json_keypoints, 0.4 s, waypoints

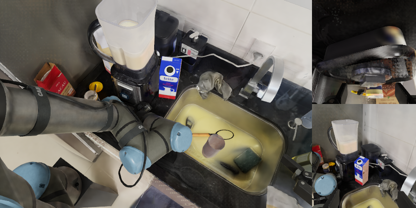R 379 -180 563, 44 82 -38, 88 -47 0, 87. L 338 269 226, 6 79 -62, -100 7 0, 76. Camera 146 -5 939, 37 24 -89, 55 -84 0
{"right": {"points": [326.9, -277.9, 608.5, 331.9, -154.6, 563.4, 426.5, -204.9, 563.5]}, "left": {"points": [331.1, 175.0, 299.5, 289.8, 272.6, 225.5, 385.6, 266.1, 225.8]}}

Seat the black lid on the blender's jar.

{"right": {"points": [326.7, -277.8, 608.3, 331.6, -154.4, 563.1, 426.6, -205.0, 563.3]}, "left": {"points": [331.1, 175.1, 288.8, 289.9, 272.6, 214.9, 385.1, 266.3, 215.1]}}
